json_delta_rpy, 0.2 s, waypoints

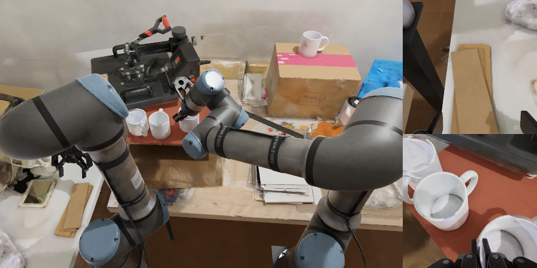R 480 128 219, 32 37 -87, 76 -66 0, 9. L 265 541 75, -65 0 -76, 0 100 0, 87. Camera -202 1 968, 63 5 -78, 7 -100 0

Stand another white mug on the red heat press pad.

{"right": {"position": {"x": -15.0, "y": 22.9, "z": -38.3}, "rotation": {"roll": 0.4, "pitch": -0.3, "yaw": 1.2}, "grip": 0.00}}
